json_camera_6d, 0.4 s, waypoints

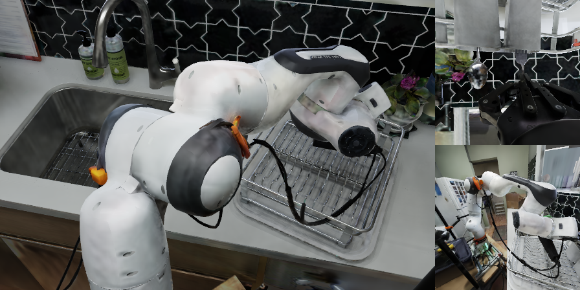R 332 -141 1016, 21 -39 90, -97 -21 13, 6. Camera 848, 0 -68 -73
{"arm": {"position": [0.332, -0.141, 1.016], "rotation": [-0.138, 0.896, 0.422, -0.968, -0.212, 0.132], "gripper": 0.006}}

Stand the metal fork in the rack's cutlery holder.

{"arm": {"position": [0.330, -0.119, 1.034], "rotation": [-0.131, 0.900, 0.415, -0.970, -0.204, 0.135], "gripper": 0.000}}
